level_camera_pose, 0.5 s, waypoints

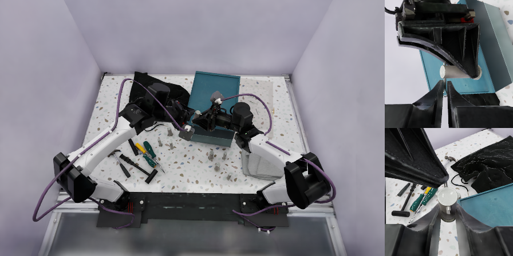R 4 742 476, -92 6 38, 38 18 91, 19. L -9 693 471, 84 50 21, -35 80 -49, 3. Camera 979, -1 87 50, 100 1 0
R501685369408506538538518591019 L498673368584550521465580451003

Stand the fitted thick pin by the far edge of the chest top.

R501685369408506538538518591000 L498673368584550521466580450019
